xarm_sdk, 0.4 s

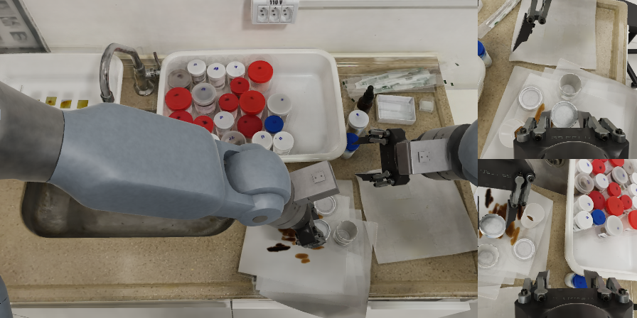R 463 -217 116, 38 34 -86, 90 8 42, 53. L 348 -145 58, 6 -44 -90, -98 -19 3, 41. Camera 121 6 836, 43 -1 -90, -1 -100 0
right.set_servo_cartesian([462.8, -216.5, 115.8, 153.8, -16.0, 102.7])
right.set_gripper_position(434)
left.set_servo_cartesian([347.8, -144.8, 57.6, 178.0, -26.1, -78.2])
left.set_gripper_position(334)

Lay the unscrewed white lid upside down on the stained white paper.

right.set_servo_cartesian([500.4, -229.8, 113.6, 167.8, -8.6, 92.0])
right.set_gripper_position(445)
left.set_servo_cartesian([348.3, -147.9, 18.6, 180.1, -21.7, -78.5])
left.set_gripper_position(242)
